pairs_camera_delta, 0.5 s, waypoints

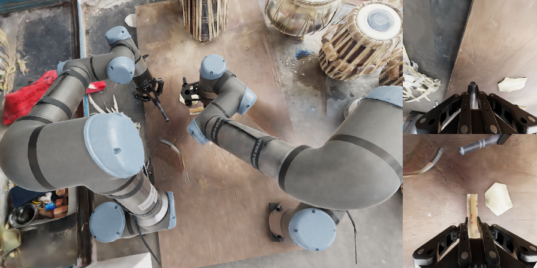R 20 -107 986, -4 29 96, -17 -94 28, 26. L -189 -137 996, 26 57 78, 86 -51 8, 15. Camera 968, -3 -26 -97

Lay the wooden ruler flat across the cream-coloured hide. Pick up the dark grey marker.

R: position x=-25 y=-31 z=+8 rotation rx=-0.6 ry=-0.9 rz=-3.7 grip=-26 | L: position x=-5 y=-2 z=-3 rotation rx=-0.9 ry=-1.4 rz=-7.7 grip=-14
